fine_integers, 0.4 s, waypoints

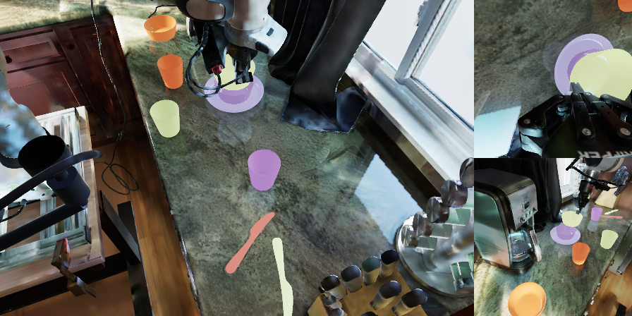R 564 -42 136, 2 26 -97, 8 96 26, 2. Camera 337 -672 679, 20 57 -80, 94 -34 -1
56378,-4199,13576,1292,31024,4067,197

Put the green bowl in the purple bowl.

57605,-1975,13139,247,31217,3993,0
